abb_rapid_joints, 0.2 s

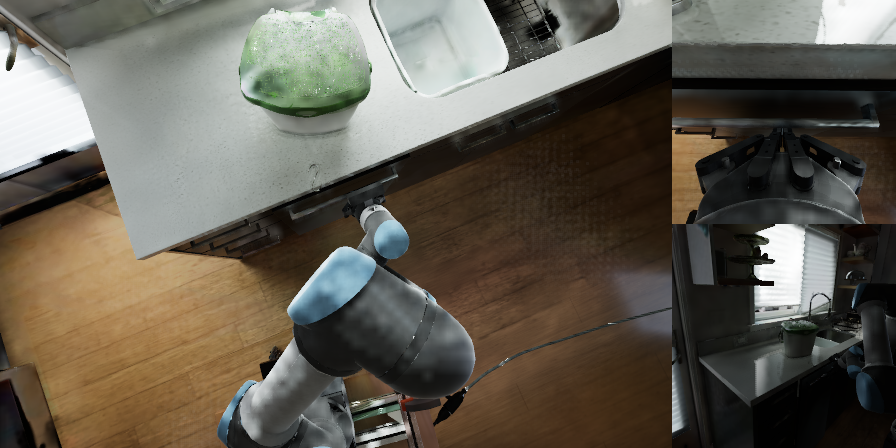R joints -229 -42 124 -191 -62 -52, 547 -243 -97, 56 8 -83, 14 -99 0, 1. Camera 360 -129 919, 12 -3 -99, -25 -97 0
MoveAbsJ [-228.6,-42.3,123.6,-191.4,-62.1,-51.5], vmax, fine, tool0;
g_MoveTo 0.9;

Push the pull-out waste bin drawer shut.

MoveAbsJ [-227.8,-41.9,122.8,-192.3,-61.9,-50.7], vmax, fine, tool0;
g_MoveTo 0.0;
